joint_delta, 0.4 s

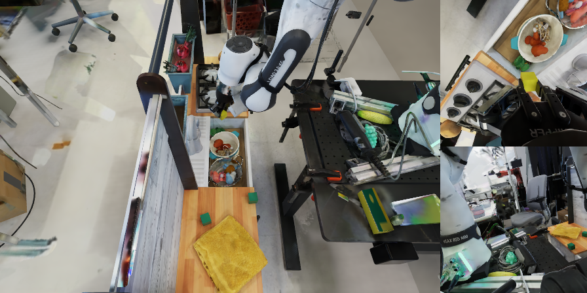R joints -4 56 -9 -107 1 172 34, 617 -151 74, 14 -13 -98, 69 73 1, 30. Camera 589 478 815, 3 -54 -84, -100 -5 0

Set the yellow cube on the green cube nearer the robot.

R771433403344617511768470
